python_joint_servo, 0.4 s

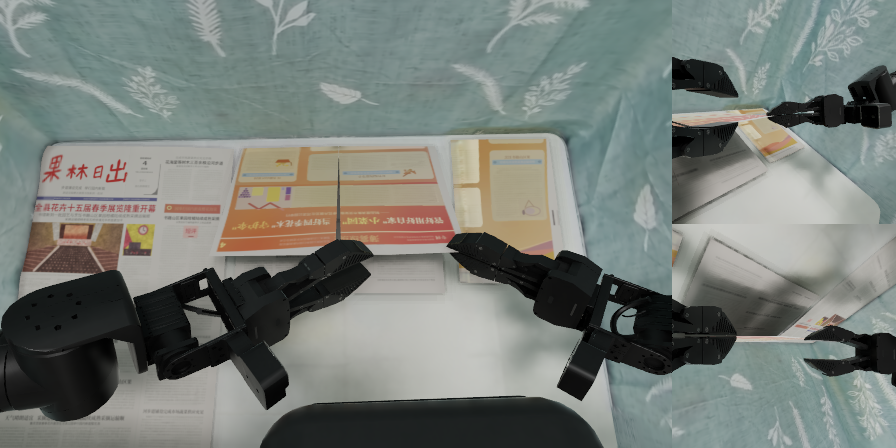R joints 8 -107 47 -137 13 -12 -26, 293 -154 145, 52 78 -36, 55 2 84, 2. L joints 77 103 41 -155 -4 17 6, 267 -7 189, 41 -85 -34, -53 8 -85, 33. Camera 156 29 761, 28 -1 -96, -5 -100 0
right.servo_j([0.132, -1.864, 0.817, -2.384, 0.218, -0.201, -0.453])
right.gripper.move(0.002)
left.servo_j([1.350, 1.800, 0.719, -2.706, -0.066, 0.300, 0.101])
left.gripper.move(0.033)

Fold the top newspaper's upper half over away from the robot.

right.servo_j([0.125, -1.874, 0.807, -2.375, 0.198, -0.217, -0.438])
right.gripper.move(0.000)
left.servo_j([1.415, 1.850, 0.699, -2.662, -0.100, 0.274, 0.211])
left.gripper.move(0.034)
